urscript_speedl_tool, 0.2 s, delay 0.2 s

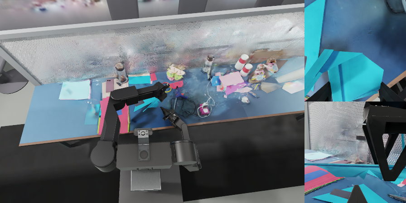R 51 1163 579, -72 -25 65, 68 -4 74, 0. L 36 1147 650, 0 100 0, 73 0 -68, 53. Camera 1314, -2 88 48, 100 2 0

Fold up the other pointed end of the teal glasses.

speedl(in_tool([-0.020, -0.115, -0.003, -0.37, -0.01, -0.12]), a=5) # right
rq_move(255) # right
speedl(in_tool([0.000, 0.000, 0.000, 0.00, 0.00, 0.00]), a=5) # left
rq_move(124) # left
